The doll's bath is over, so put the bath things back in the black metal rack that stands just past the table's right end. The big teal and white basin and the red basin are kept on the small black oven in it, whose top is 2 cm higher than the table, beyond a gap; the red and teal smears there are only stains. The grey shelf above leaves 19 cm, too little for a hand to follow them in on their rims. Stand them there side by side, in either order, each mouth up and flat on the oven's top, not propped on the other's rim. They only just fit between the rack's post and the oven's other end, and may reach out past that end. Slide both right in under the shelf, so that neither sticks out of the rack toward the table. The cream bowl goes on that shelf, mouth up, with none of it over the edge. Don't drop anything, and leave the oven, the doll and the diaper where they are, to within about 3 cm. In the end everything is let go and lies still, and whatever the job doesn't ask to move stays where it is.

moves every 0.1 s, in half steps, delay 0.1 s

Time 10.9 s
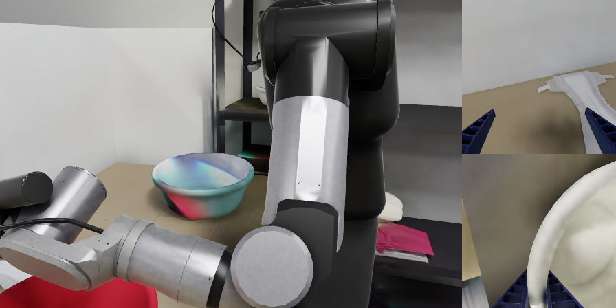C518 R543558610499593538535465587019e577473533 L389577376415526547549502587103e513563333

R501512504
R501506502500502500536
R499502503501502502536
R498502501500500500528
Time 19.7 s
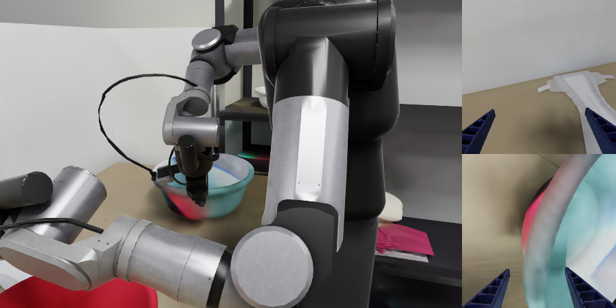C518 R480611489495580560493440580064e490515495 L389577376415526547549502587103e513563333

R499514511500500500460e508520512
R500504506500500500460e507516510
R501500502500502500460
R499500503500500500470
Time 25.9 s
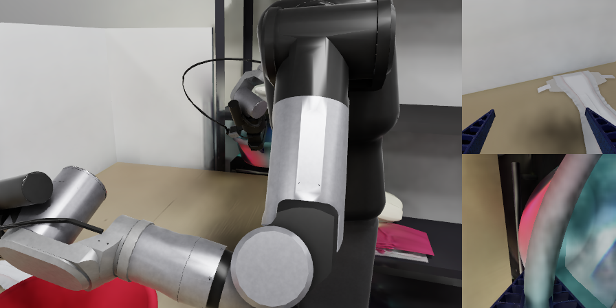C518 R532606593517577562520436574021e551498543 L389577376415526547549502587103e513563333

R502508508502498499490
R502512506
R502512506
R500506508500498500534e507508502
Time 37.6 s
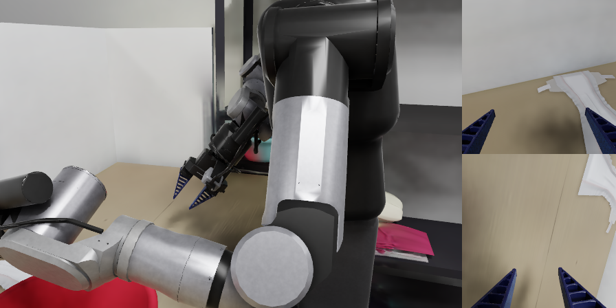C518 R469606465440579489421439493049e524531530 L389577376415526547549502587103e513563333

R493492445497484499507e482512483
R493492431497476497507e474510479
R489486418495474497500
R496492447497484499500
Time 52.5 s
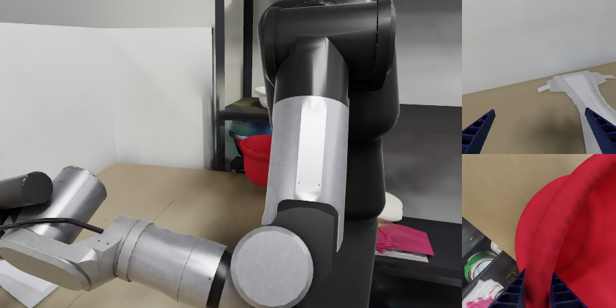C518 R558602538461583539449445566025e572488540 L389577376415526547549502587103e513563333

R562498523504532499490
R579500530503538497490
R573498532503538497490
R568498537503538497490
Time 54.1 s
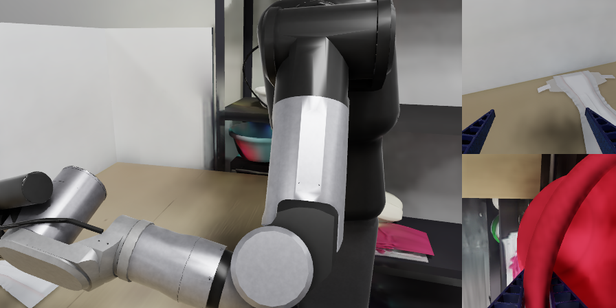C518 R586605567502584555515446583025e569482539 L389577376415526547549502587103e513563333

R511510482494508500490
R516498512503506497490
R517494514
R517494514
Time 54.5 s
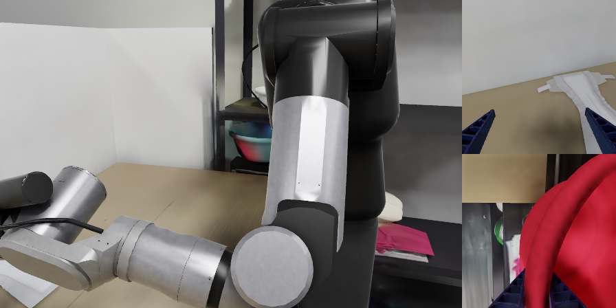C518 R585607563502586550517450585024e569482539 L389577376415526547549502587103e513563333

R516494512
R516494512
R519482515505502496490
R521470519508504493490
R524466522508506493490
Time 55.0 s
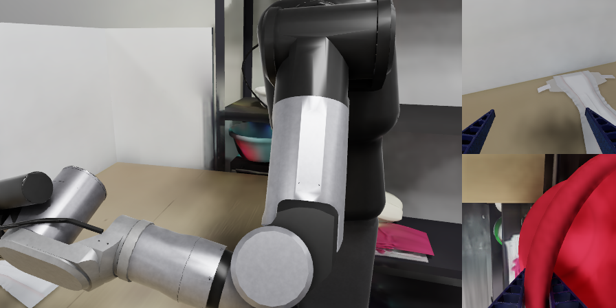C518 R586606563503586551518449584024e568481539 L389577376415526547549502587103e513563333

R521472521507506496490
R522480531507506496490
R525490534507508496490
R525492538507506496490
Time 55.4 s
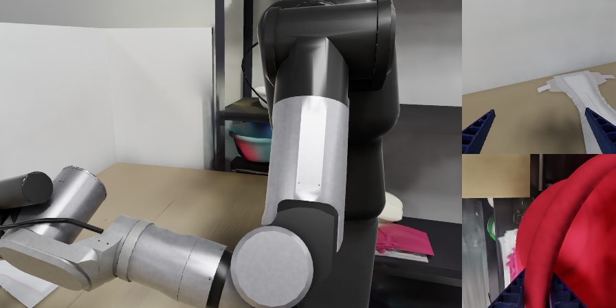C518 R589602567507584553520446582024e568478538 L389577376415526547549502587103e513563333

R522492535505504496490
R519494528503504497490
R517492522505504496490
R517492520505504496490
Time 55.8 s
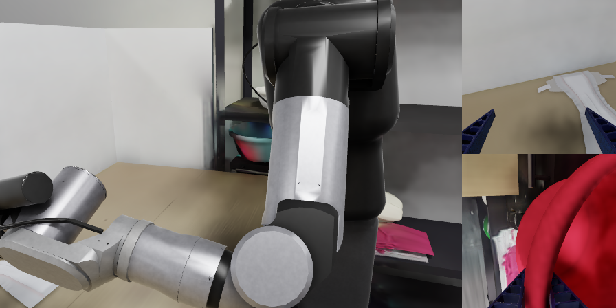C518 R590603571508584553521446582024e568478538 L389577376415526547549502587103e513563333

R517492522506504498490
R516494524506504498490
R517494522
R519494519
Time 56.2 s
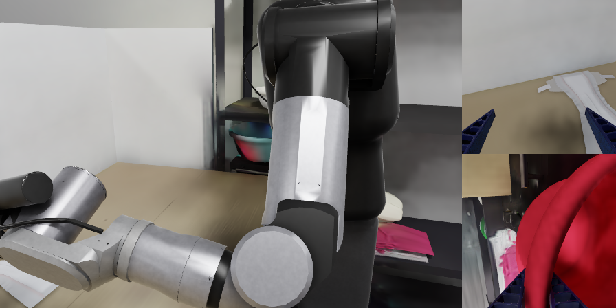C518 R591603574509584554523445581024e568478538 L389577376415526547549502587103e513563333

R516494516
R514494512
R514492510
R514492510
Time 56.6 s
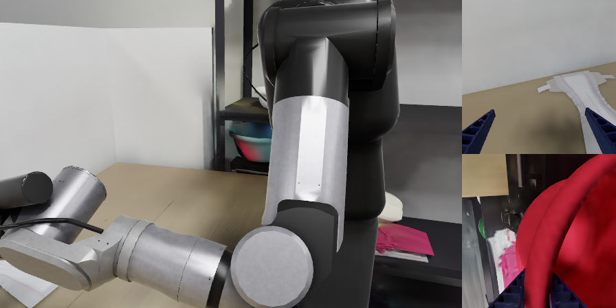C518 R591603574509584554523445581024e568479538 L389577376415526547549502587103e513563333

R514492510
R514492510
R511494507
R508496504
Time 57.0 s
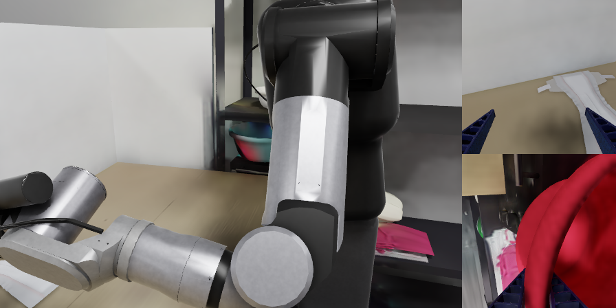C518 R592602575510583555523444580024e568479538 L389577376415526547549502587103e513563333

R505498503
R504498501
hold
hold
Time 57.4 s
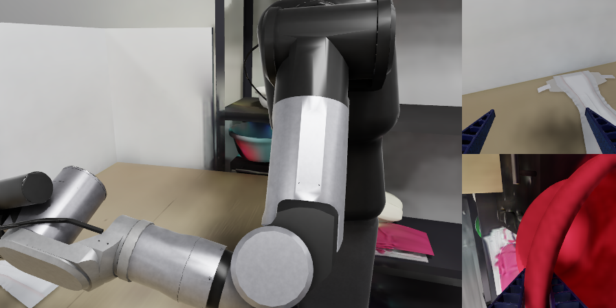C518 R593602576511583555523444580024e568479538 L389577376415526547549502587103e513563333

hold
hold
R494508500
R492512500496500501490
R487514500
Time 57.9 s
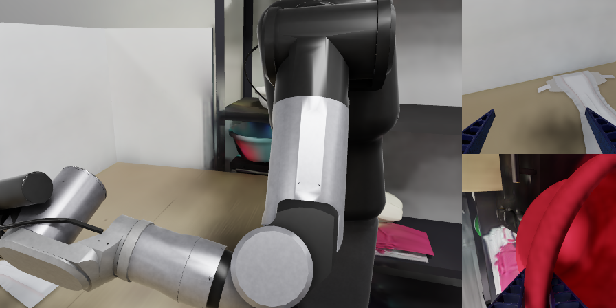C518 R593603575511583555522444580024e568479538 L389577376415526547549502587103e513563333

R490508503
R492510500
R492510500
R488512502499500503490
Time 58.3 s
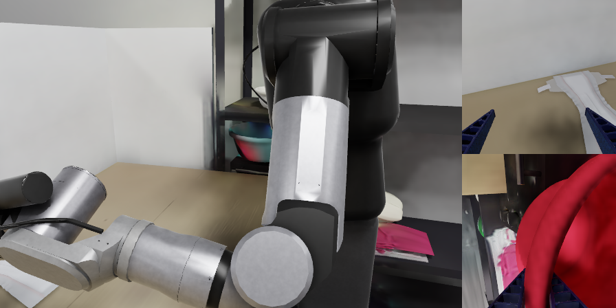C518 R592604575511583554523445580024e568480538 L389577376415526547549502587103e513563333

R488512502
R492508500
R494504500499498503531
R494504500499498503531
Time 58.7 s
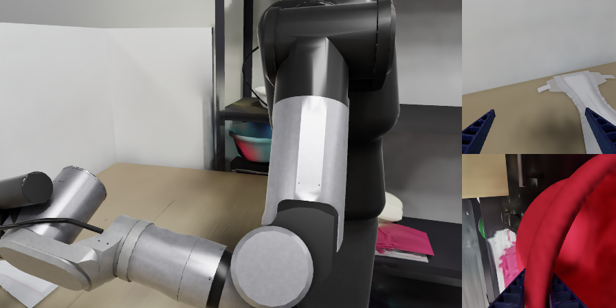C518 R591606576510584554523445580027e568481539 L389577376415526547549502587103e513563333

R495504497498500501524
R498506492496500501506
R496506493
R497502497
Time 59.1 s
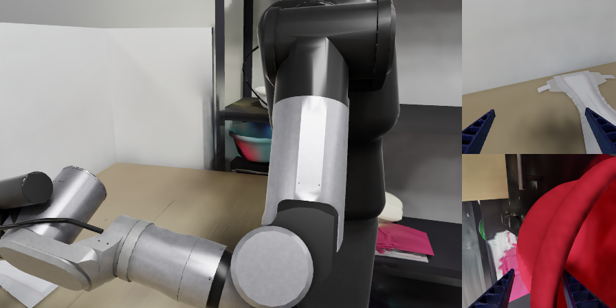C518 R590606576509584554523446581054e568481539 L389577376415526547549502587103e513563333

hold
hold
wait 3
R496470480500500500506
R494440460500500500506
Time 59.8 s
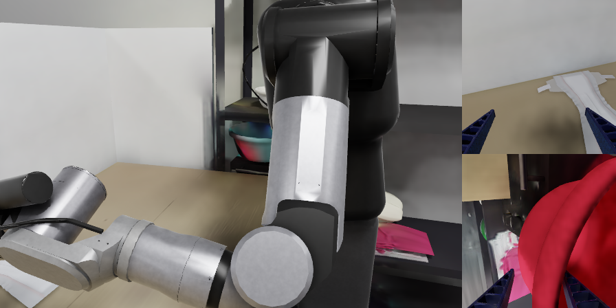C518 R589604575508584553523446581056e568480538 L389577376415526547549502587103e513563333

R492450442508498498494
R491472432515496495492
R495494445507500496495
R499522458515498495478
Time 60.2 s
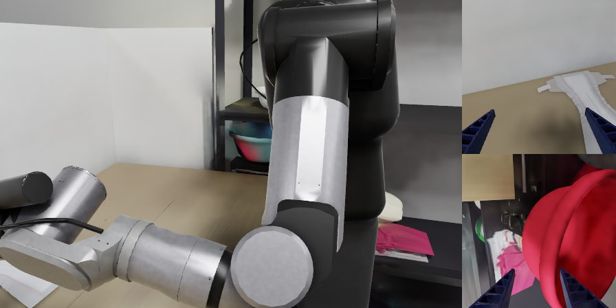C518 R588596564510580559520440577052e568481538 L389577376415526547549502587103e513563333

R495538464529492493478
R502564466522494495469
R511566503520496496479
R512548519517496495489
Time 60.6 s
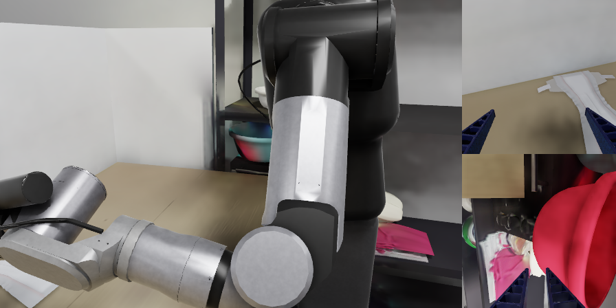C518 R588607561509567574514426565012e573501541 L389577376415526547549502587103e513563333

R514540531511496496489
R516540550512496498490
R510524532508498500500
R510510532
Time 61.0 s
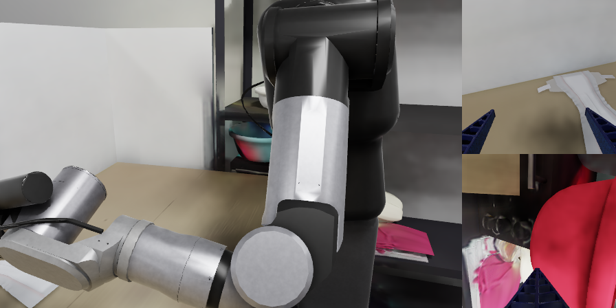C518 R590614568508561579512421560000e575512541 L389577376415526547549502587103e513563333

R514508546
R518502557
R517502553
R518498551
